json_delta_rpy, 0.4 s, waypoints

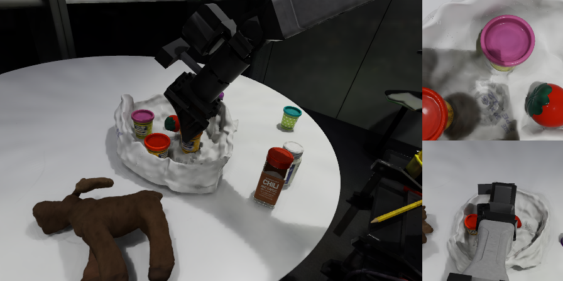R 492 124 53, 50 23 -83, 41 -91 -1, 46. Camera 213 468 348, 45 -69 -57, -78 -62 13

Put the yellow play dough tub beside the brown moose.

{"arm": {"position": {"x": -52.8, "y": 35.9, "z": 91.9}, "rotation": {"roll": 0.5, "pitch": -1.4, "yaw": -0.2}, "grip": 0.42}}
